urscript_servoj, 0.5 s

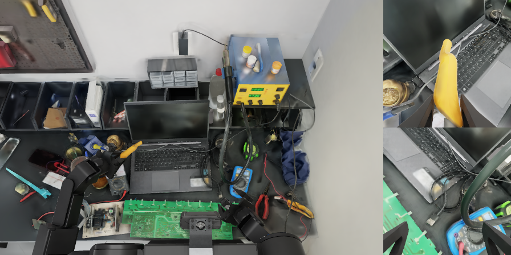R joints 25 2 -6 -138 5 50 44, 252 -119 129, 76 38 -53, 63 -67 41, 83. L joints 4 -47 2 105 57 -33 -54, 406 292 178, 59 -54 -60, -69 -72 -4, 29. Camera -22 20 1180, 49 -1 -87, -2 -100 0
servoj([0.4372, 0.0431, -0.1044, -2.4137, 0.0846, 0.8690, 0.7696]) # right
rq_move(43) # right
servoj([0.0683, -0.8278, 0.0395, 1.8368, 0.9948, -0.5686, -0.9466]) # left
rq_move(180) # left

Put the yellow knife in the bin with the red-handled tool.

servoj([0.5667, -0.0642, -0.2744, -2.4182, -0.0409, 0.5860, 0.8972]) # right
rq_move(41) # right
servoj([0.1301, -0.6530, 0.0881, 1.7940, 0.7428, -0.1807, -0.9833]) # left
rq_move(226) # left
